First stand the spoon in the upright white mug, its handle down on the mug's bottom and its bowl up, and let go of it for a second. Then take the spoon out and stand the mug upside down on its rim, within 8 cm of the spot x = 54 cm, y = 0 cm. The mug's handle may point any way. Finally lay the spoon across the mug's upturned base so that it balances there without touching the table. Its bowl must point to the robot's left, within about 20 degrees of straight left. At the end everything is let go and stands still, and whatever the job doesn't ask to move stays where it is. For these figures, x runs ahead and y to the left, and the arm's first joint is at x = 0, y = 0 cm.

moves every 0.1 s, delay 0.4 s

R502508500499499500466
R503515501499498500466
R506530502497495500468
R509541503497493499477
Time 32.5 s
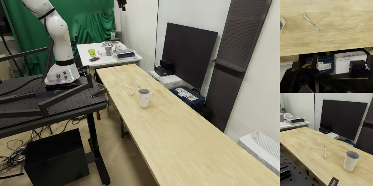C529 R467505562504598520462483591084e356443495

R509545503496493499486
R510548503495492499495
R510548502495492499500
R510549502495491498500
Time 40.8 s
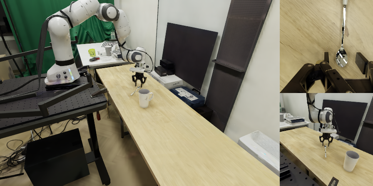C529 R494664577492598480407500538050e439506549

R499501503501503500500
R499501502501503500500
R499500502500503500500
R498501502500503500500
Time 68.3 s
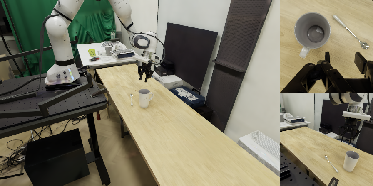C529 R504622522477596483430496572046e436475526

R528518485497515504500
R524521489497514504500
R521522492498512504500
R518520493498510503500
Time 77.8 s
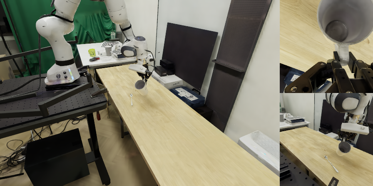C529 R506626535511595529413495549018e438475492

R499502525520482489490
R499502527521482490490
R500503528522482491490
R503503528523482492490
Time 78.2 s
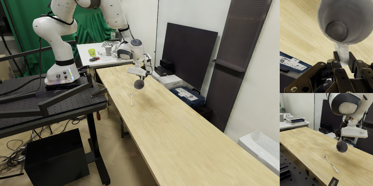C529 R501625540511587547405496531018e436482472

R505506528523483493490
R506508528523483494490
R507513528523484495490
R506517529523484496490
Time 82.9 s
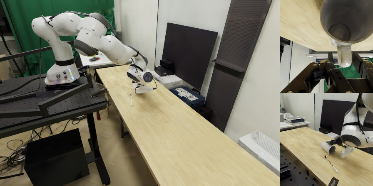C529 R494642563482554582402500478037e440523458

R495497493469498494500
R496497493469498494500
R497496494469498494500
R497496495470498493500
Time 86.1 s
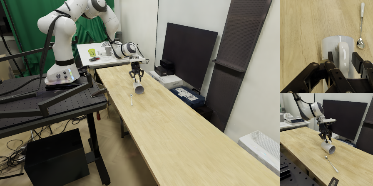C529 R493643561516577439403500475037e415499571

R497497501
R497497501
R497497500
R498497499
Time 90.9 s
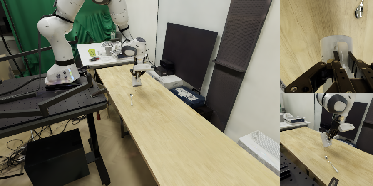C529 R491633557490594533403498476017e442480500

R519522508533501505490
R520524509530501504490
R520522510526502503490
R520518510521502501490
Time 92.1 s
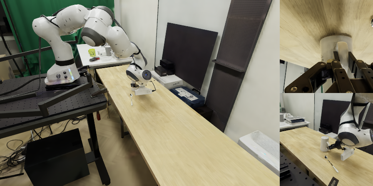C529 R490652557478563575403497475018e445519465

R511502500506501498490
R511501500505501498490
R511500500505501498490
R511500500505501498490
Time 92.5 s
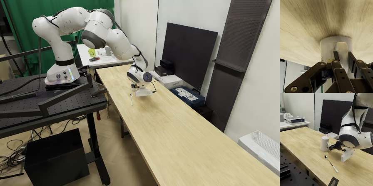C529 R491654557478561576403497474018e445522465

R511500500505501498490
R511500500505501498490
R510500499504501499490
R508500499503501499490
R505500499
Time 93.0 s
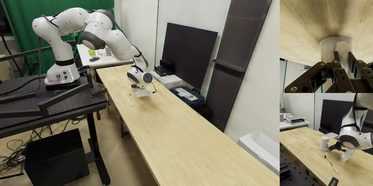C529 R491654557478560577403498474018e445523465

R503500500
hold
hold
hold
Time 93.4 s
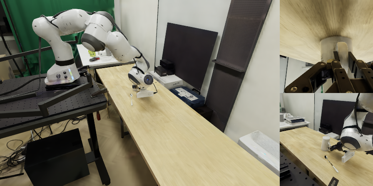C529 R494654557479557579403500475018e444525465

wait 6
R499499500499500500527
R498499500499500500527
R498499500499500500527
R499499499499500500519
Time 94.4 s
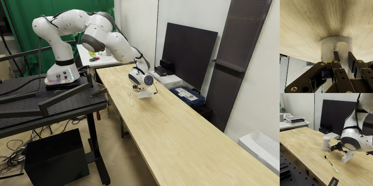C529 R494654557480557580403500475017e444525464

R498499499500500500510
R498499498
R498499498
R498499498
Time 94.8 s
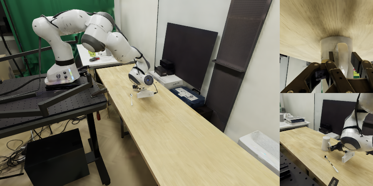C529 R494654558480557579403500475042e444525465

R498499498
R498499498
R498499498
R499499498
hold
R501495494
R502491489499500500500
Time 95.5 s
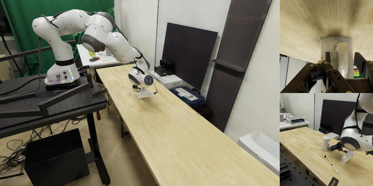C529 R494654558480557579403500475045e444525465

R504480481495500499500
R505471474491500499500
R502460472484500498500
R498451473478501498500
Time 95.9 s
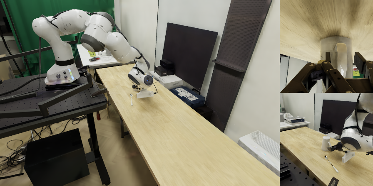C529 R494654556480557579403500476045e444523464

R487451469473502499500
R478454465470503499500
R472472459470503500500
R469489453470503500500
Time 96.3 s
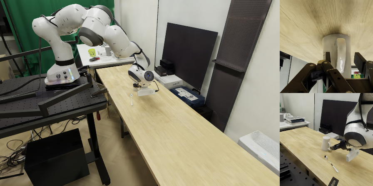C529 R497646549484565574403502477045e442512464

R473500458475503499500
R478512462477504499500
R481520467478504498500
R484523471480503498500
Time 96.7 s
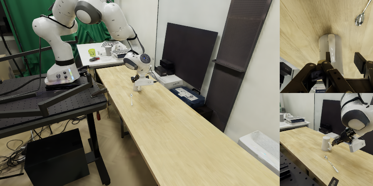C529 R492636538487582555402498480045e440491470

R487529476480503497500
R490533480480503497500
R492533484481503497500
R495535490482502497500
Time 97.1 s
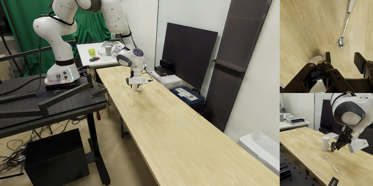C529 R485641526491593536401496486045e440482480

R498536496485502497500
R499537500487502498500
R500535501490502498500
R502530503493502499500
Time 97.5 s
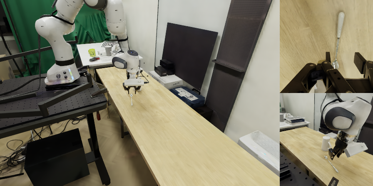C529 R481649517496598518401497490045e444483493

R505528504495502499500
R507526505496502499500
R507525505497502499500
R506525507497502500500
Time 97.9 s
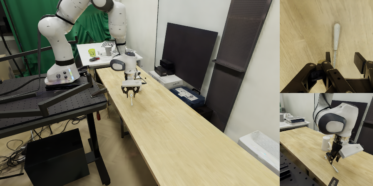C529 R479655515498600506400499491045e447487505

R505525508497502500500
R505524508
R505523509
R505522509
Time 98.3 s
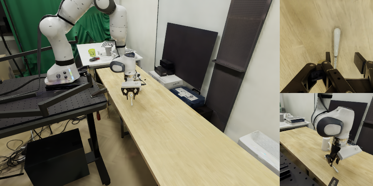C529 R479659514499600502400499492045e448490510

R505520508
R505518508
R505516508
R504515509
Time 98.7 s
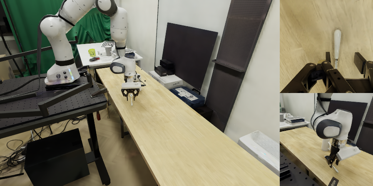C529 R479661514499600500400499493045e449493512

R503513508
R502510507
R501506504
R501502501
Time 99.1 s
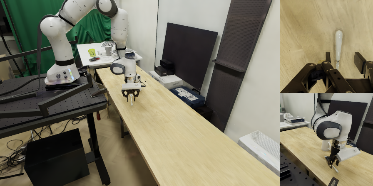C529 R480663514500600500400500493045e450495513

R501499498
R500497498
R499497498
R499497500
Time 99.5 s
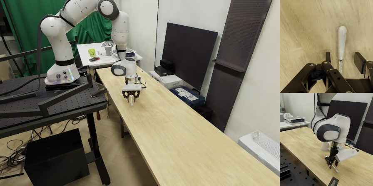C529 R480666517499600500400499494045e450498514

R498497500
R498497500
R498497500
R498497500
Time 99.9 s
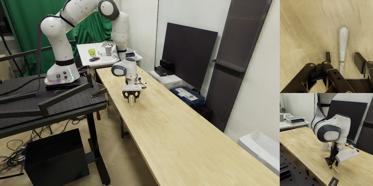C529 R481666516500600500400500494045e451498514

R498497500
R498497500500500500460
R498497500500500500460
R498497500500500500460
R499497500500500500468
R499498500500500500477
R500499500500500500485
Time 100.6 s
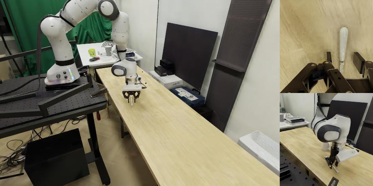C529 R481666516500600500400499493033e451498514

R500500500500500500491
R500500500500500500491
R500500500500500500491
hold
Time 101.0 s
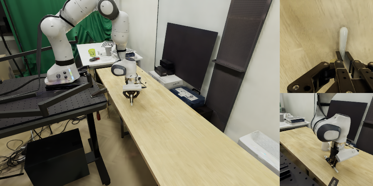C529 R480665516499600500400499493009e450497514

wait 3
R501492502500499500491
R501485503500497500491
R503466510500494500491
R503450516500491500491
R504437528500488501491
R505430536500486502491
R506431545499484502491
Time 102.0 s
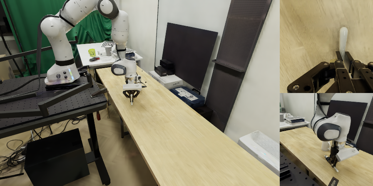C529 R481663517500600500400500492009e449493514

R507435550499484502491
R508443556499484502491
R510450559499485502491
R511464555498487501491
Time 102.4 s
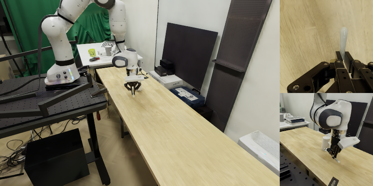C529 R485646526501600501402501481009e442481519

R513476551498489501491
R515485547498490501491
R513494533499493501491
R514502529499494501491
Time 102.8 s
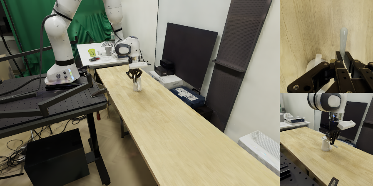C529 R487630544500600501406501466009e432470526

R514508525499494501491
R514512526499495501491
R513515526499495501491
R512516524499496501491
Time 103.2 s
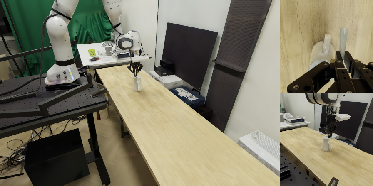C529 R489625555501600501409501458009e428467530

R510518520499497501491
R510518516
R509519513499498501491
R508518512
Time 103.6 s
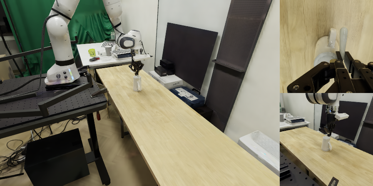C529 R491626561501600500411501454009e428469533

R508518513500498501491
R508516512e511516505
R507515511
R507514511
